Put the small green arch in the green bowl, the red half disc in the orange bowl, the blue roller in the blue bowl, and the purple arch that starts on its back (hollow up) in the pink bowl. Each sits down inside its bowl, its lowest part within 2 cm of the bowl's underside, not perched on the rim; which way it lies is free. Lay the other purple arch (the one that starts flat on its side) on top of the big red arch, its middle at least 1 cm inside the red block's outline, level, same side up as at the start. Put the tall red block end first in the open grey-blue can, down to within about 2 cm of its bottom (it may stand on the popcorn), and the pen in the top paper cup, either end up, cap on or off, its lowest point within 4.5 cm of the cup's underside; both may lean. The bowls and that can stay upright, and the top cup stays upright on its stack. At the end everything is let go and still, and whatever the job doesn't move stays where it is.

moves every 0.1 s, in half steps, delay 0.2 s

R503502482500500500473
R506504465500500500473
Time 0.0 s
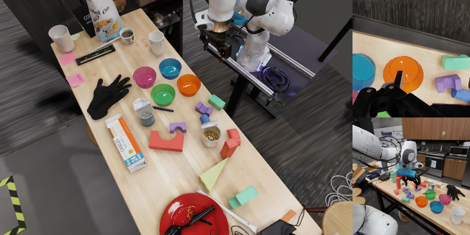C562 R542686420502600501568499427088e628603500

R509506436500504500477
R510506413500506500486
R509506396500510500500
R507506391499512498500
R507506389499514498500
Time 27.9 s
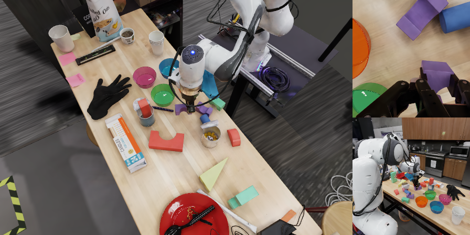C562 R516720375500600499516499401031e586604457

R466504419503444501490
R464508419503444503490
R459510418503444503490
R459510418503444503490
R459514418504442505490
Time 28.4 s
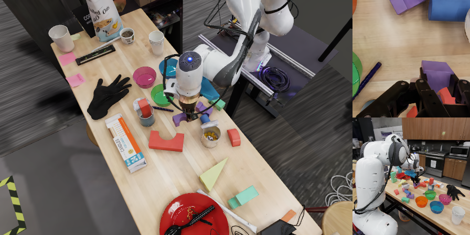C562 R513716363500600498548498412031e582607452

R459520418504444505490
R468520439504460505490
R470528446503466503490
R473532454503470503490
R474532458504474505490
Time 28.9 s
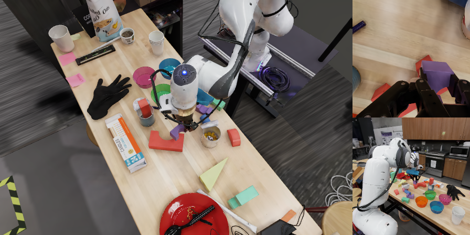C562 R509717350501600497575497434031e575613444

R476536465504482505490
R481536474504488505490
R483534480504492505490
R484532484504494505490
R485526486502496506490
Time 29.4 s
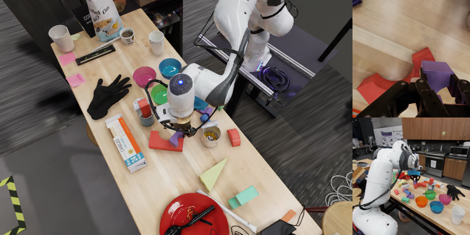C562 R508721346501600498581497442031e572617441

R487526485502496506490
R487528485502498506490
R487526485500498506490
R485522486501498508490
R484518484501498508490
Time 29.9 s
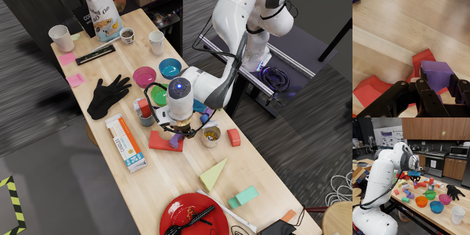C562 R508724346503600499582497443031e570619440

R484514484501498508519
R486512483501498508519
R486512483501498508519
R489512487500500506512
R491510490
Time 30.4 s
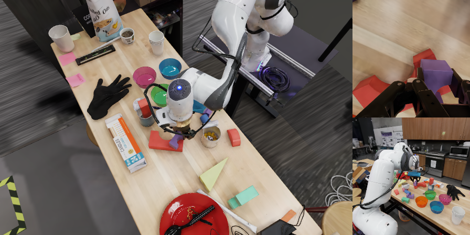C562 R507725345501600499583499444046e570619439

R492506496
R494502500
hold
hold
R503498501
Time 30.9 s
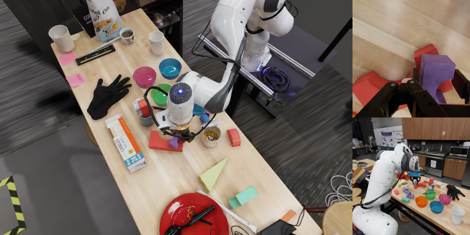C562 R505727344499600499583500444049e569621438

R503498503
R503498503
R501498504
R501498504
R501498504
R503498503
R503498503
R503498503
R503498503
R503498503
R503498503
R503498503
R503498503
R503498503
R503498503
R503500503
R503500503
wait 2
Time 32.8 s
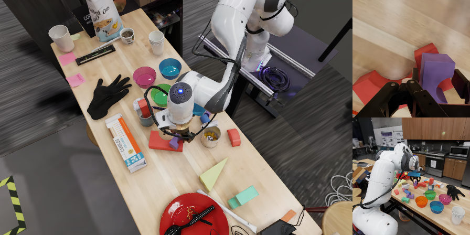C562 R506726344499600499583500444049e570620438

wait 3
R500484500
R500466500
R504442501500498500500
R511422501501496497500
R531420499505490494500
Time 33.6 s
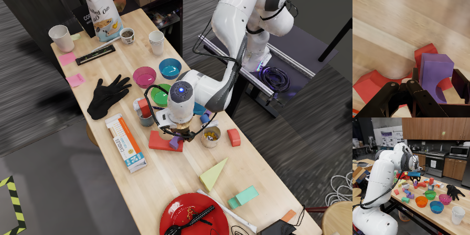C562 R506725344498600499583501444049e570619438

R551424494508484491500
R570442490512474490500
R580458487515468487500
R584474488517464486512
R580482489517464488512
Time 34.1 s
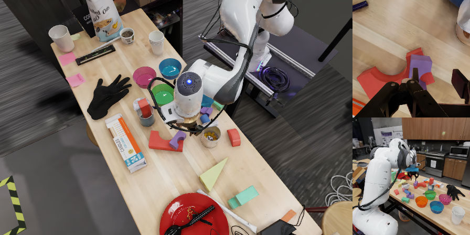C562 R514711345500600504586502449049e575615441

R579488490518462490509
R577490490518462492500
R577492490518462492500
R579492490518462492500
R577494490521462493500
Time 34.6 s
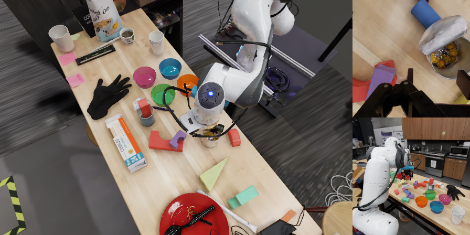C562 R533709345504598517596501471062e579614439

R576496488521462493500
R575500485522462495500
R574506483520462496500
R574516481520462496500
R573522479522462495500
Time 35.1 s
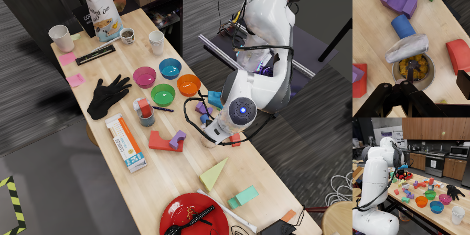C562 R549707346501595530599502490062e583615436

R569534478522464495500
R560540477520468496500
R541536477515474495500
R524538478511480496500
R512536479509484495500
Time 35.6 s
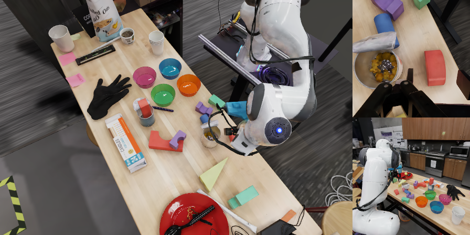C562 R564711346493591541599502511062e587617431

R509536481507488496500
R507532481505490496500
R506528479505490496500
R504526480503492495500
R502526479503492495500
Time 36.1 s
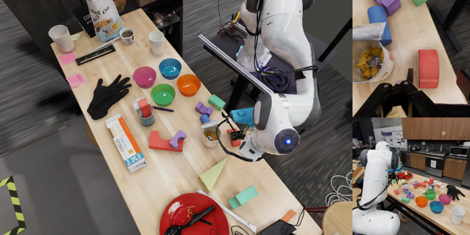C562 R568717346490588546598502518062e588620428

R500526479501494496500
R499528477501494496500
R499524477499494496500
R498520475499496496500
R498516475498496494500
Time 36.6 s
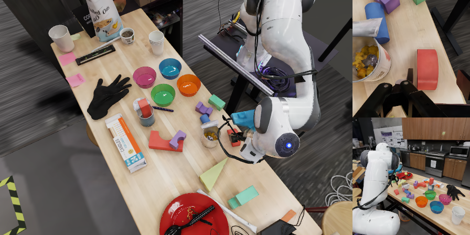C562 R569720346489588547598502520062e588621426

R498514475496496495500
R497512476496496495500
R497512476496496495500
R497510478
R496508482
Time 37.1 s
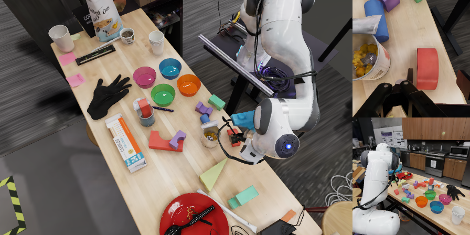C562 R569721345489588546598501521062e587622426

R498506488
R498502494
hold
R499496503
R499496504
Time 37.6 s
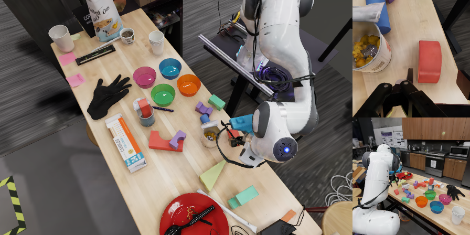C562 R569723343490588546598500522062e587623424

R500496506
R502496506
R502496506
R502498506
R500498506
R500498506
R497510511
R495522518
R493540525
R493554530
R493558530
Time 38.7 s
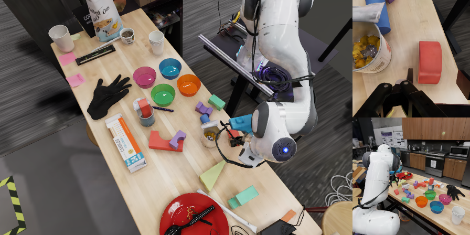C562 R568724344490588546598499522062e586623424

R493558530
R493548525
R495542523
R495532518
R496524514
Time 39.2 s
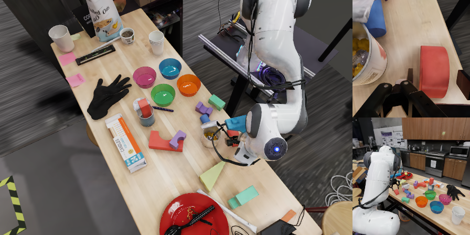C562 R567733348491588547597498523062e585623425

R497514509
R495508506
R497504503497504505460
R497504503497504505460
R497502505497504505460
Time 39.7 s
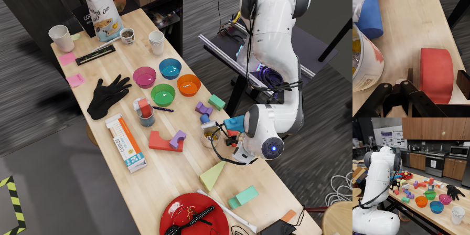C562 R567736350491588547597498523060e584623425

R499500504499502503460
R501498502499500503461
R503498501501500502470
R504486499501500502470
R502474499500500500470
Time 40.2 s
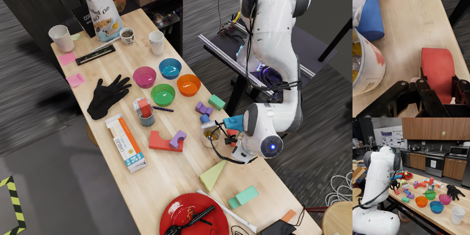C562 R566737350490588546598499522030e585623426

R500454500
R501436502
R502432506
R506434505
R508454504505500494490
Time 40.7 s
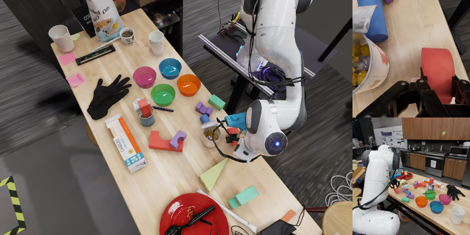C562 R566730350488589544598503522030e586620428

R511474503506500492490
R511490501506500492490
R511498501505500490490
R510498499505500490490
R510498499505500490490
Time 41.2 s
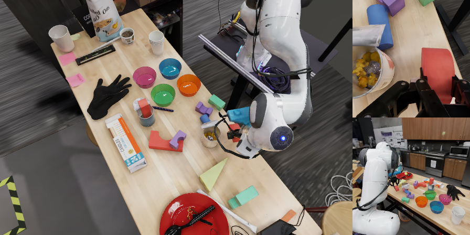C562 R565724350486589544598504521030e588618430

R508498498504498492490
R504500492502498493490
R501504491
R500506494
R499506496
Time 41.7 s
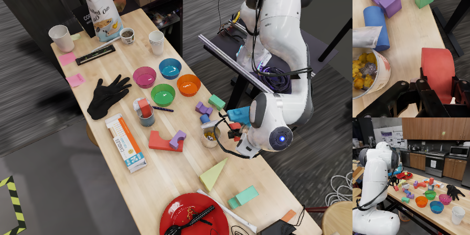C562 R567723351489588546598501522030e588618430

R499504498
hold
hold
hold
hold
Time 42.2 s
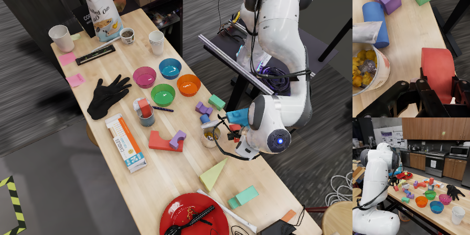C562 R567724350490588546598499522030e587619429

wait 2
R498482507501502502490
R496464514
R487454538501514502490
R479448559499524503490
R475460579499540503490
